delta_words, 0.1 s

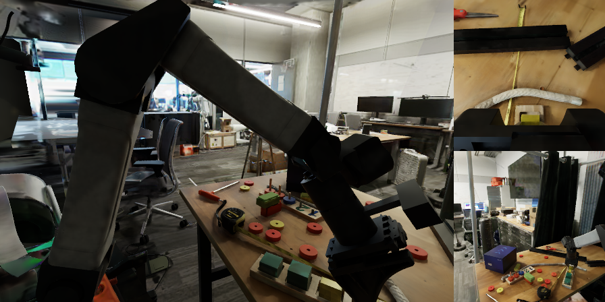R 210 286 281, 52 79 -32, -53 0 -85, 28. Camera 316, 0 22 98, 100 -1 0

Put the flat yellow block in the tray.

R away 1 tipaway 0 open 25
